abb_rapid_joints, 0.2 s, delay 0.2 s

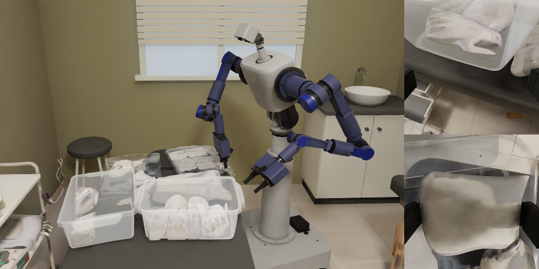R joints -34 112 38 -77 23 115 -109, 284 81 73, -12 4 -99, 13 99 2, 69. L joints 101 90 -75 -138 21 51 -13, 308 435 126, 81 2 -58, 2 -100 -1, 82. Camera 976 1681 863, -32 -88 -34, -94 34 0
T_ROB_R: MoveAbsJ [-34.3,112.3,37.8,-77.5,22.8,114.9,-108.8], vmax, fine, tool0;
T_ROB_R: g_MoveTo 69.0;
T_ROB_L: MoveAbsJ [101.3,90.4,-74.7,-137.7,20.9,51.0,-13.3], vmax, fine, tool0;
T_ROB_L: g_MoveTo 82.0;

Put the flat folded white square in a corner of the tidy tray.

T_ROB_R: MoveAbsJ [-36.2,111.6,36.3,-75.2,21.8,111.3,-109.2], vmax, fine, tool0;
T_ROB_R: g_MoveTo 62.7;
